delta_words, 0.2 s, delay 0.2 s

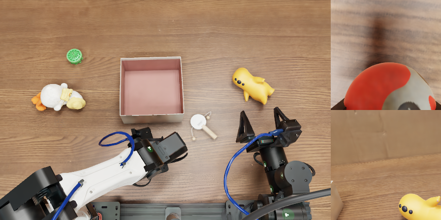R 253 703 219, -17 6 98, 97 18 16, 93. L -42 864 112, -5 99 12, 97 2 26, 49. Camera 895, 1 95 31, 100 -1 0

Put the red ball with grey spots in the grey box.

R right 0 L right 1 up 87 away 11 tipaway 5 ccw 6 tipleft 3 close 6
